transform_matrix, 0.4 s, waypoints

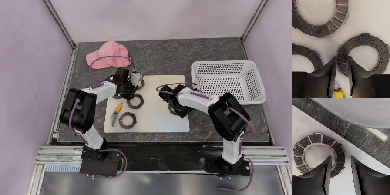R 262 -93 23, 32 -39 -86, -77 -64 1, 35. L 334 203 20, 40 -28 -87, -57 -82 0, 20. Camera -133 5 945, 44 10 -89, 11 -99 -6
right matrix: 0.554 -0.769 0.319 0.262 -0.662 -0.639 -0.391 -0.093 0.505 0.006 -0.863 0.023; gripper: 0.035
left matrix: 0.721 -0.567 0.397 0.334 -0.495 -0.824 -0.277 0.203 0.484 0.003 -0.875 0.020; gripper: 0.020

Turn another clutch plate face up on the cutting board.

right matrix: 0.547 -0.770 0.329 0.266 -0.762 -0.621 -0.185 -0.074 0.346 -0.150 -0.926 0.089; gripper: 0.048
left matrix: 0.753 -0.480 0.450 0.337 -0.331 -0.867 -0.372 0.185 0.569 0.131 -0.812 0.083; gripper: 0.000
